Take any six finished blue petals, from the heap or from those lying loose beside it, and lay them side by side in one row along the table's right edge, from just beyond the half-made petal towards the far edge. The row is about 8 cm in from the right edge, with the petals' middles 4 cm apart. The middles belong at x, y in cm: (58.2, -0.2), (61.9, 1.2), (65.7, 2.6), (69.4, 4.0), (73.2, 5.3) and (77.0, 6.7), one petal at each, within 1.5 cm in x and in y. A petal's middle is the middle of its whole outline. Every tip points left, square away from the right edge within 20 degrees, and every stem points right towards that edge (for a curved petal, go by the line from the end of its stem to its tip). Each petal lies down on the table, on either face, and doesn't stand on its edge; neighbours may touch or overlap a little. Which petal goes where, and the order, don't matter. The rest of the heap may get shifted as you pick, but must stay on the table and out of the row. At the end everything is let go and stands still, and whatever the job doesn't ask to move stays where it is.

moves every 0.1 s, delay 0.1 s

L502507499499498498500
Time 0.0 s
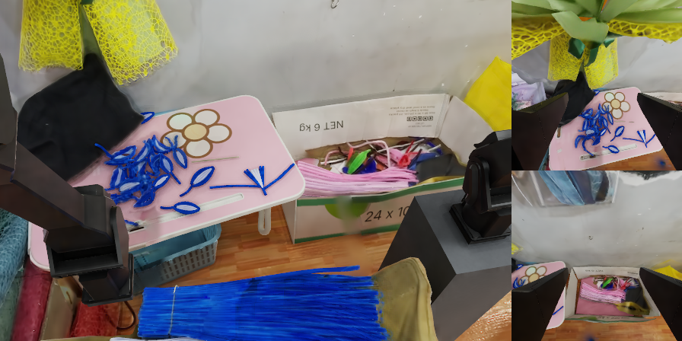C549 R567557427485564575598500520086 L433559402487566574598498519086

L503513497498497496500
L507529494495493491500
L510541491492489488500
L514555488490485485495
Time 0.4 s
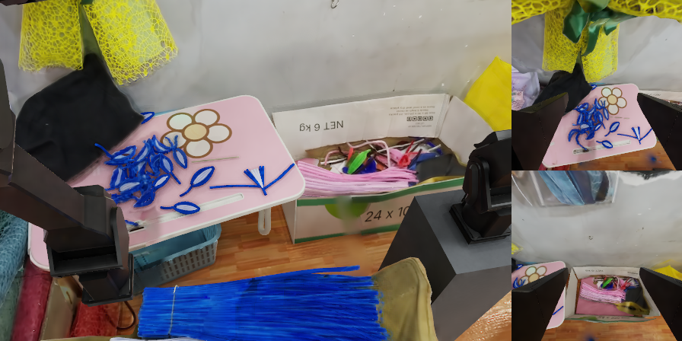C549 R567557427485564575598500520086 L436568400489571570596491525086

L515562487488483483495
L516565486488482483485
L516565486488481484487
L517565486487480486481
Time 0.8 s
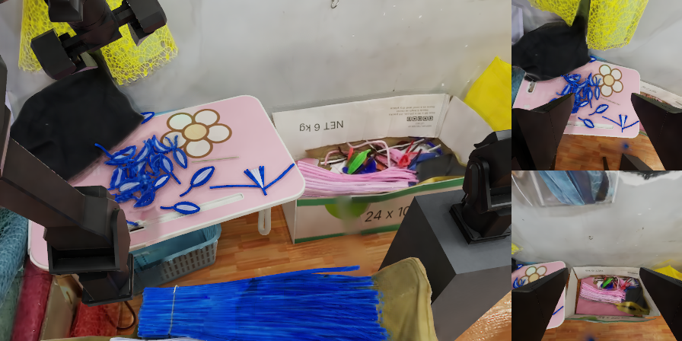C549 R567557427485564575598500520086 L443596394492585552581475553061

L516564487487480486490
L516565486487479487489
L516565486487478488500
L517564486487478490500
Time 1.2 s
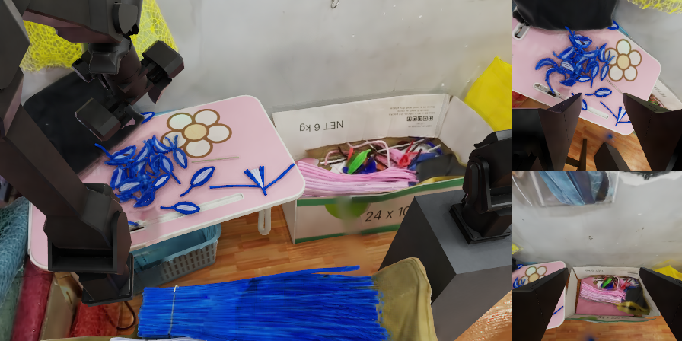C549 R567557427485564575598500520086 L449619389494593536560475576047

L517565486486478491500
L517564486486477492500
L517564486486477493500
L515558487488479495500
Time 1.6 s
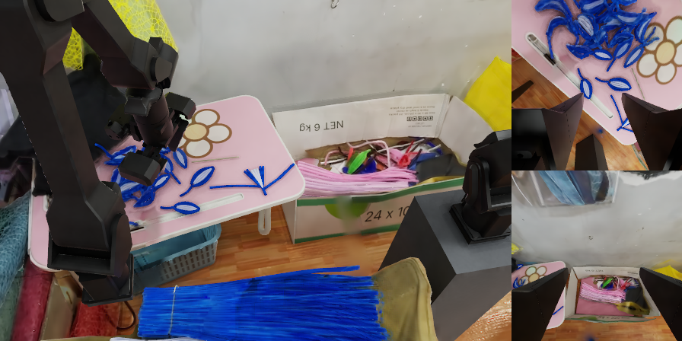C549 R567557427485564575598500520086 L457648382498599513526488596047

L513551489489482497500
L509534493492487498500
L506522495495492499500
L502509499498496499500
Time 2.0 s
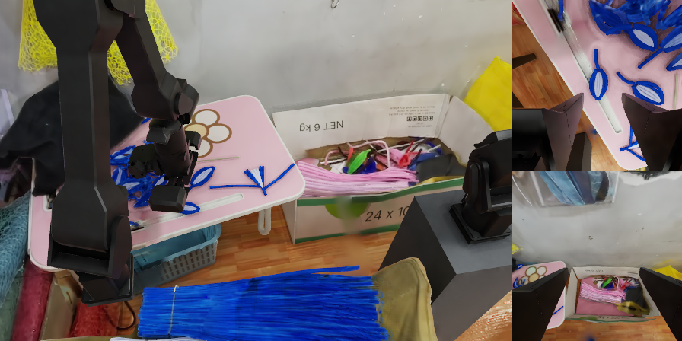C549 R567557427485564575598500520086 L461664379500600501507499600047

L501503500
hold
hold
hold
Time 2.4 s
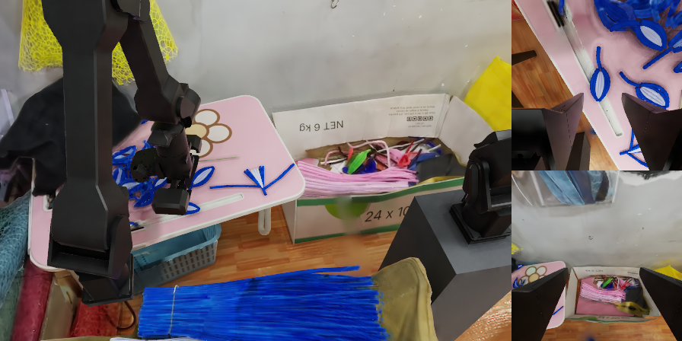C549 R567557427485564575598500520086 L461665379500600500506500600047

hold
L500504500
L500508499
L499517499
L499523499
L499519499
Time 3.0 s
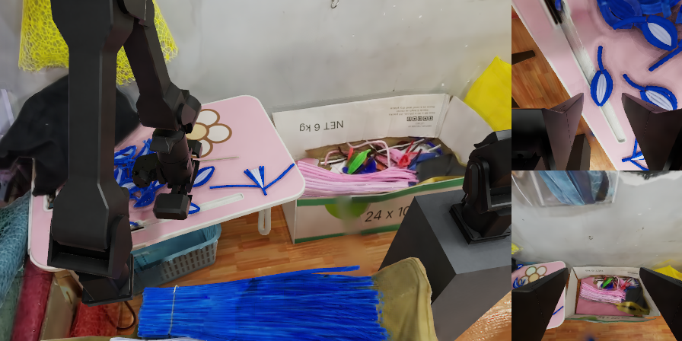C549 R567557427485564575598500520086 L461671378500600500506500600047

L500513500
L500506501500500501462
L500502501500500501462
L501500501500501500478
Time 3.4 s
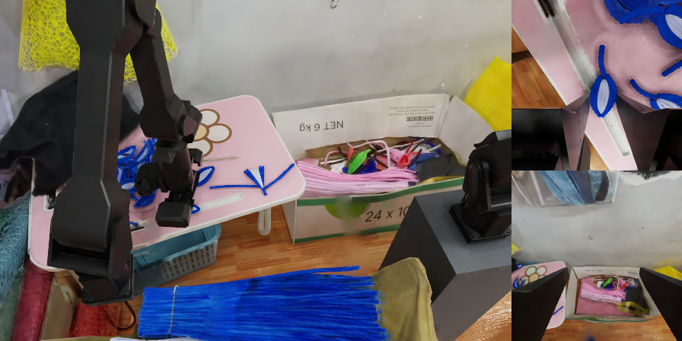C549 R567557427485564575598500520086 L461674378500600500506500600025

L500500500500500500486
L499499500500500500486
L500499501500500500486
L500490500
L500479500
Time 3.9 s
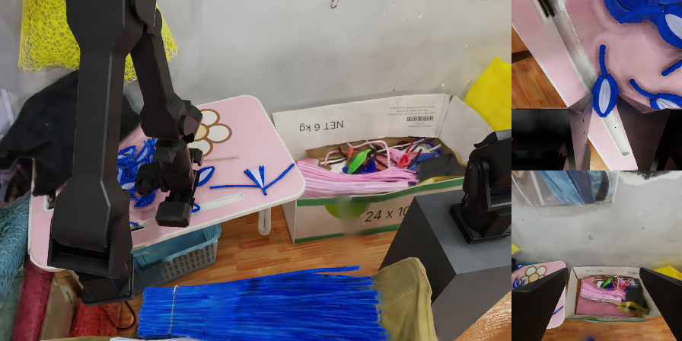C549 R567557427485564575598500520086 L461673379500600501506499600024

L500474500
L500474499
L500484499
L499495499
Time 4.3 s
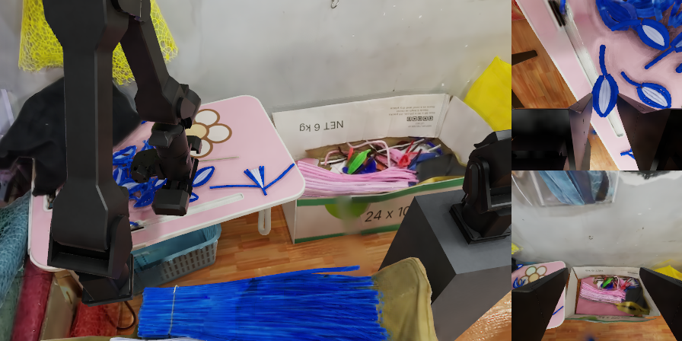C549 R567557427485564575598500520086 L461664378500600500506500600024

hold
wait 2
L501498505501505500490
L503495511502510501490
L505490525505523503490
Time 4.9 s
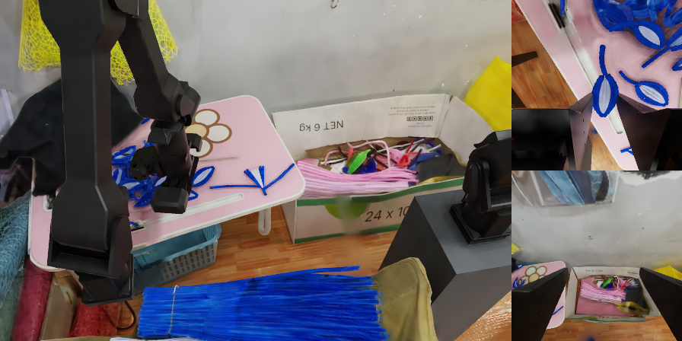C549 R567557427485564575598500520086 L461663380500600501512499599024

L508487536508533505490
L510488547509543508490
L511491553510547510490
L511495556509549513490
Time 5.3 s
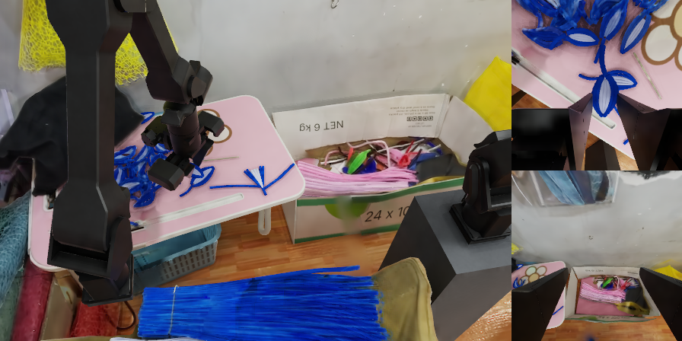C549 R567557427485564575598500520086 L465659397495599514563492577024

L512498554508549515490
L511498554507548518490
L511498555507548519490
L511497556507547521490
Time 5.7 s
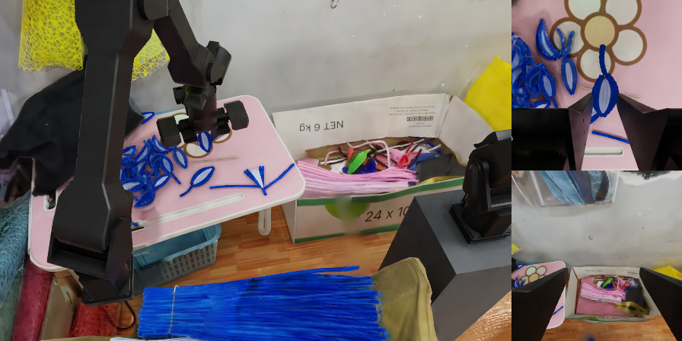C549 R567557427485564575598500520086 L469659419488595530598506519024

L512498554506546523490
L512497554505544525490
L512497554504544527490
L511500554503543529490
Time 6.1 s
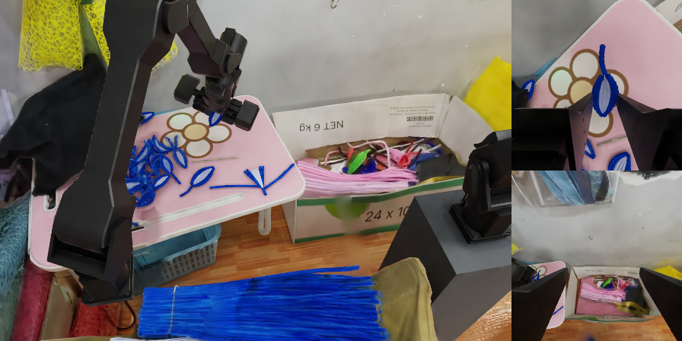C549 R567557427485564575598500520086 L474659441483587546583538459024

L511503554503541530490
L510510546502534527490
L508516538501527523490
L505520524501516515490
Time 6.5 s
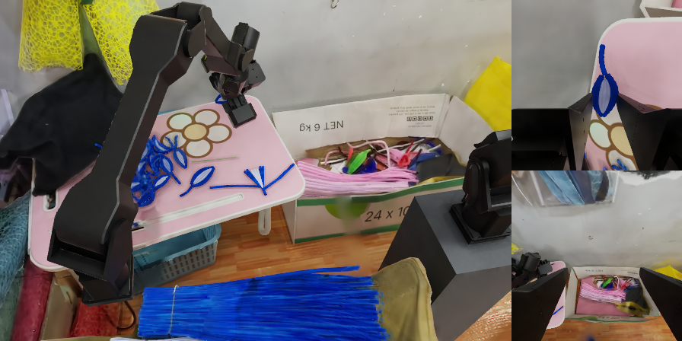C549 R567557427485564575598500520086 L477663459479579558535561429024

L503520513501509508490
L500515505500503503490
L500509502
L501504501500500500514
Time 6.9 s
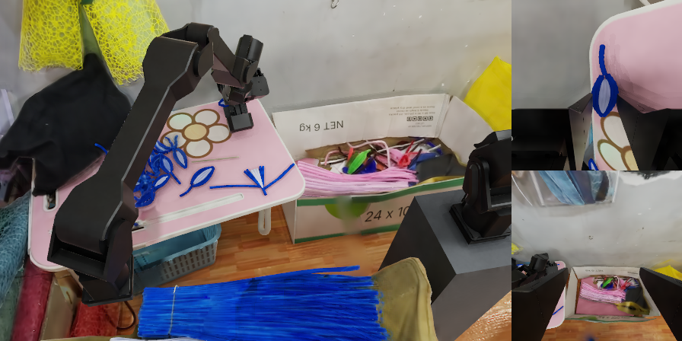C549 R567557427485564575598500520086 L478669462478577560525564427024

L500502501500500500512
L500500501500500500510
L500499501
L499500500
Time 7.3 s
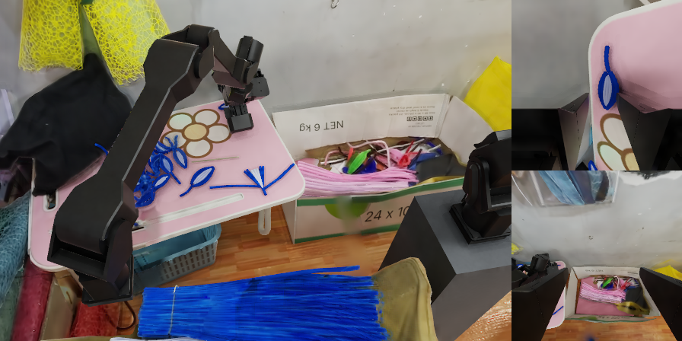C549 R567557427485564575598500520086 L478670463478577560525564427035

hold
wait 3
L500495500
L500490499
L497479494499499498500
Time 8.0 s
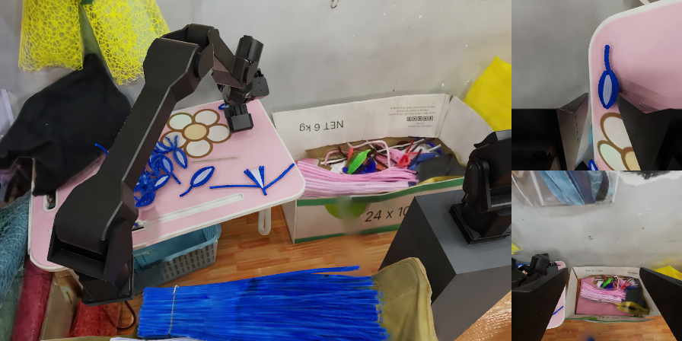C549 R567557427485564575598500520086 L478669463478577560525564427035

L494472488498498497500
L487477474494495494500
L481485463492493492500
L475496452489490489500
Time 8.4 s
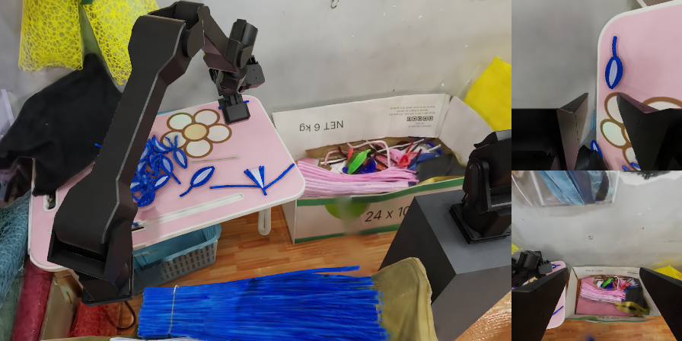C549 R567557427485564575598500520086 L474659456480581555532558425035

L473502446487489488500
L470503444486488489500
L471503444486488489500
L472503444486487490500
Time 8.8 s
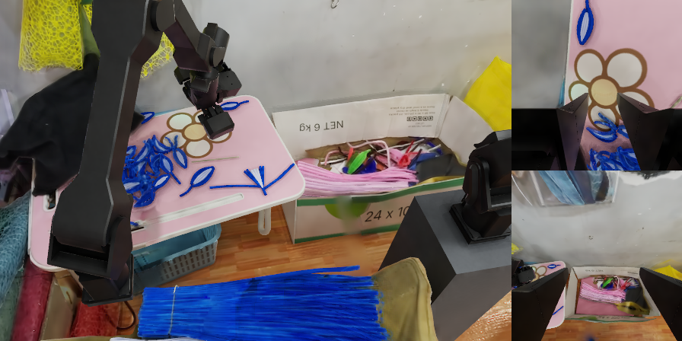C549 R567557427485564575598500520086 L464658434486592537552538423035

L472503444486487490500
L471505444486487491500
L472507444485487492500
L475510449486488494500
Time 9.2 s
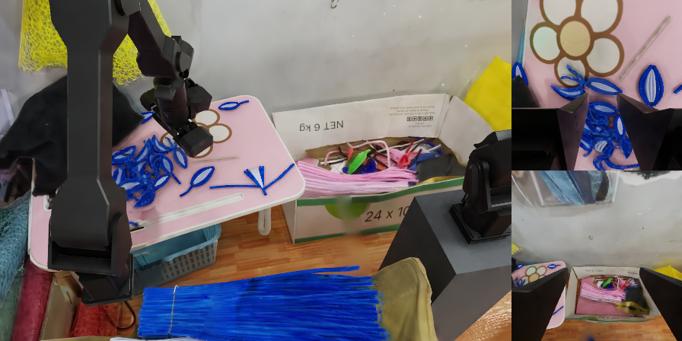C549 R567557427485564575598500520086 L451660409494599513571513431035

L478510455488489494500
L485508470492493496500
L490505481495495498500
L497502492
